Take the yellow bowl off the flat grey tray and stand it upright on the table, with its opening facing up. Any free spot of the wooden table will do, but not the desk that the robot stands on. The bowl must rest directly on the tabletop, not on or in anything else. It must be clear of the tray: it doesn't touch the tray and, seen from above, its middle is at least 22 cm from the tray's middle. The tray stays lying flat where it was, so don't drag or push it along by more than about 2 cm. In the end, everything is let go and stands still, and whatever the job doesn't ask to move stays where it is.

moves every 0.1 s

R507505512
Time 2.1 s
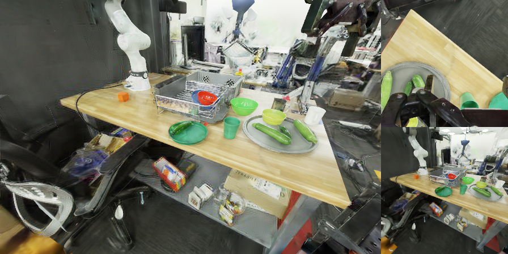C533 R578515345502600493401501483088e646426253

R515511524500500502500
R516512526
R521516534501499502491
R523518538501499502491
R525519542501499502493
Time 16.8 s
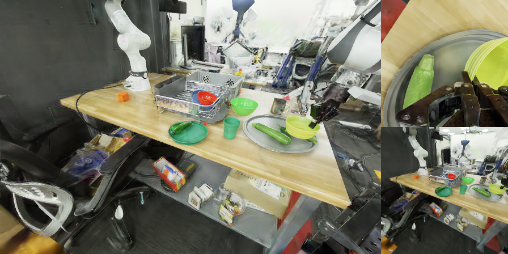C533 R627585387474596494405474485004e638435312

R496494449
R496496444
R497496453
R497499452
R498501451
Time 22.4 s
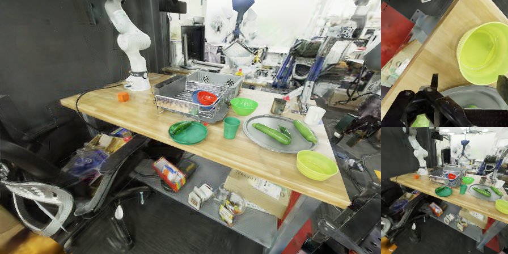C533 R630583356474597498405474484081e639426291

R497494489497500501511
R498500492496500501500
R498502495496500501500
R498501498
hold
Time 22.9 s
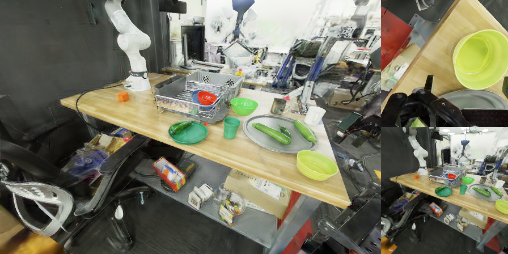C533 R629582353473596496405473485088e639426287

R499500502
R499500503
R500500504
R500500503
R500501502
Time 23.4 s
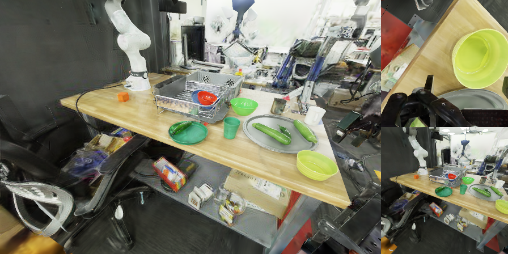C533 R629582353473596495405472485088e639426287

hold
hold
hold
hold
hold
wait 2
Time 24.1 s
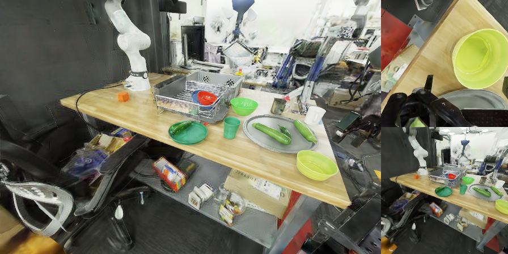C533 R629582353473596495405472485088e639426288

hold
hold
hold
hold
hold
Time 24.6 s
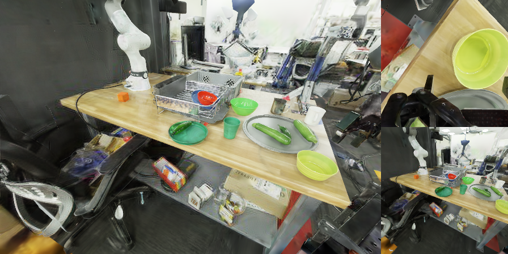C533 R629582353473596495405472485088e639426288

hold
hold
hold
hold
hold
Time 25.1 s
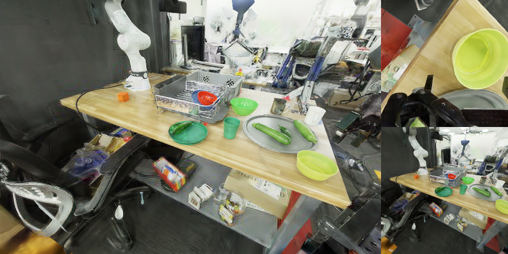C533 R629582353473596495405472485088e639426288

done
